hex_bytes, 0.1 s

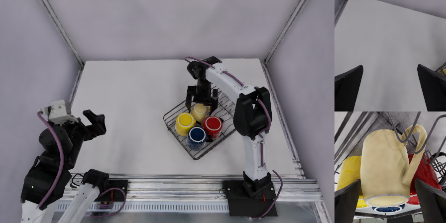R 133 752 439, 3 100 -6, 99 -4 -17, 86. L -283 560 302, -4 25 97, 97 -21 10, 86. Camera 858, -2 86 50, 100 3 0

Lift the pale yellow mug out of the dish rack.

7FB8028217F07F77F0000800800800800800800000
